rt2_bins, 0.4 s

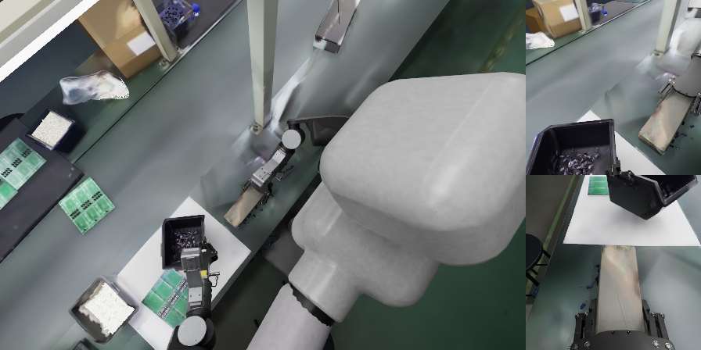R 232 83 19, 2 82 -58, 100 -1 1, 62. L 253 285 101, 59 -51 -63, -71 -70 -11, 2. Camera 118 163 873, 15 -19 -97, -78 -62 0

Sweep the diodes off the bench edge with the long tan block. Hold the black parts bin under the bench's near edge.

0 125 118 144 128 129 131 179 82 125 127 129 127 98 255
